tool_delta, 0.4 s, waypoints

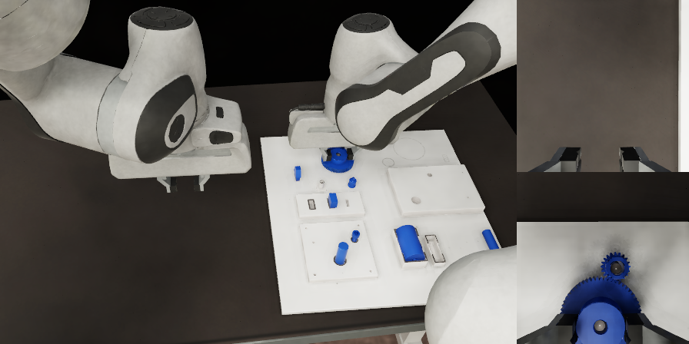R 168 679 664, 0 100 0, 100 0 9, 33. L -100 579 498, 0 100 0, 100 0 8, 27. Camera 708, 2 74 67, 100 -2 0

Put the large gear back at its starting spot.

R501500491500500500467 L499499500500500500501
